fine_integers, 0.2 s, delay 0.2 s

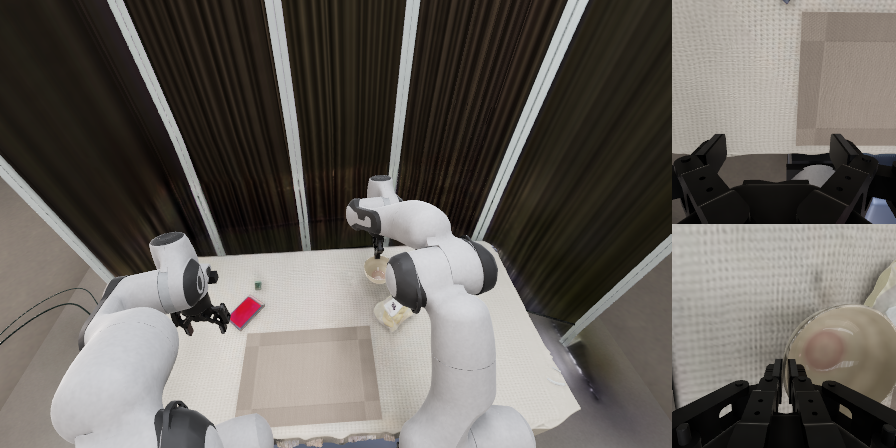R 650 -191 133, -18 0 -98, -98 1 18, 5. L 316 349 259, -19 1 -98, -1 -100 -1, 85. Camera -109 -19 1086, 70 -2 -71, -6 -100 -4
64964,-19141,13273,21196,-21414,-1925,531,31555,34919,25938,-31196,85,3046,8472

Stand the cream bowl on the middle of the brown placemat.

58583,-14938,14048,21190,-21448,-1875,0,31535,34914,25919,-31200,80,3065,8497
